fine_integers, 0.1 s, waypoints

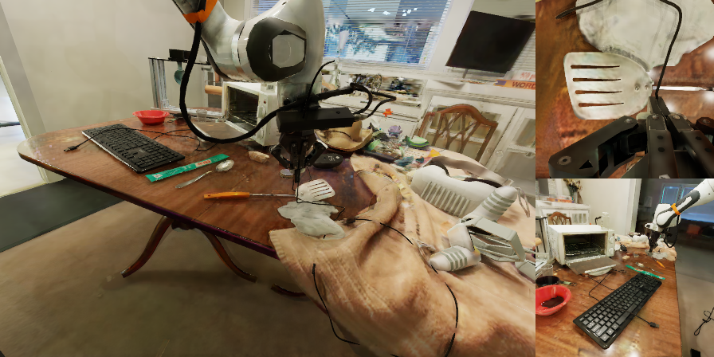R 589 -455 54, 9 -10 -99, -57 81 -14, 2. Camera 110 -599 294, 81 37 -45, 46 -88 9
58920,-45514,5418,-9286,29362,-1919,152

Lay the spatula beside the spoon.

65291,-53478,6418,-8569,28185,-6303,24
